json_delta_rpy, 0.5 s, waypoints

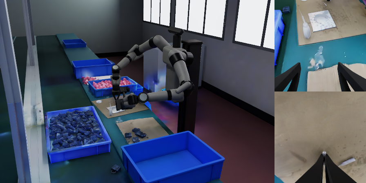R 396 -226 19, -1 0 -100, 28 96 0, 3. L 465 182 136, -4 -84 -54, -100 5 0, 57. Camera 898 1707 817, -31 -89 -34, -94 33 0

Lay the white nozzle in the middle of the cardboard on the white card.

{"right": {"position": {"x": 35.0, "y": 113.4, "z": 29.0}, "rotation": {"roll": 0.0, "pitch": -0.5, "yaw": -11.0}, "grip": 0.00}, "left": {"position": {"x": -1.5, "y": -1.5, "z": -1.7}, "rotation": {"roll": 0.1, "pitch": -0.1, "yaw": 0.1}, "grip": 0.65}}
